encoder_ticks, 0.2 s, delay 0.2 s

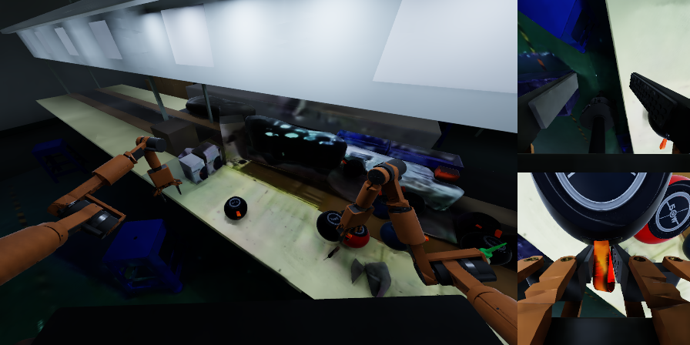R joints 140 -67 -108 -95 42 136 14, 392 -338 149, -2 0 -100, 23 -97 0, 20. L joints -147 -74 132 -49 -43 92 -57, 646 455 147, 1 0 -100, 63 -77 0, 70. Torso joints 90. Base. Camera 53 -2 789, 77 0 -64, -2 -100 -3
3644,1285,824,963,2529,3597,2203,20,376,1211,3553,1487,1564,3099,1398,70,90,0,0,2048

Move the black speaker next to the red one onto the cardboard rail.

3665,1263,875,1056,2442,3544,2170,0,376,1211,3553,1487,1564,3099,1398,73,90,0,0,2048
